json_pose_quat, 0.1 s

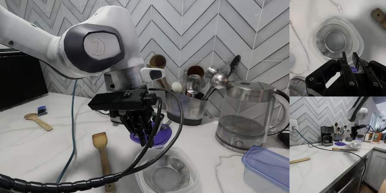R 530 -245 114, 3 -21 -98, -6 97 -22, 21. Camera 247 -427 382, 78 51 -36, 53 -84 -3
{"arm": {"position": [0.530, -0.245, 0.114], "rotation": [0.013, -0.033, 0.994, -0.108], "gripper": 0.021}}

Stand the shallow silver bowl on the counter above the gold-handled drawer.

{"arm": {"position": [0.529, -0.248, 0.102], "rotation": [0.000, -0.030, 0.998, -0.054], "gripper": 0.028}}
